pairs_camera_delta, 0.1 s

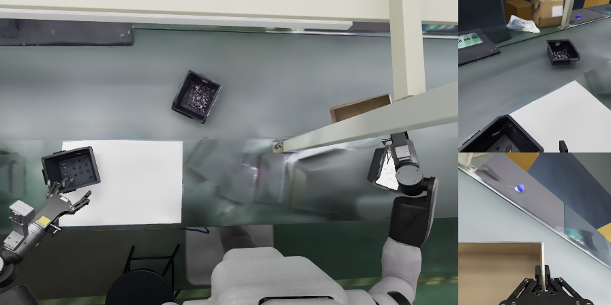R 510 -142 872, 12 -84 53, 84 -19 -50, 3. L -452 106 820, 36 -65 67, 86 50 3, 70. Camera 1016, 10 -7 -99

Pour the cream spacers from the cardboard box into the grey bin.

R: position x=-7 y=-21 z=+19 rotation rx=-6.4 ry=-11.9 rz=+1.7 grip=-3
